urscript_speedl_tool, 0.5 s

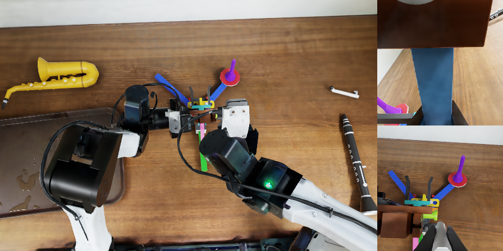R 86 662 267, -3 51 86, 100 -4 6, 10. L 37 765 323, 98 12 13, 6 45 -89, 17. Camera 890, 0 93 36, 100 0 0

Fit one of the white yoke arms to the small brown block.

speedl(in_tool([0.003, -0.005, -0.001, 0.00, 0.00, 0.00]), a=5) # right
rq_move(255) # right
speedl(in_tool([0.000, 0.000, 0.000, 0.00, 0.00, 0.00]), a=5) # left
rq_move(243) # left
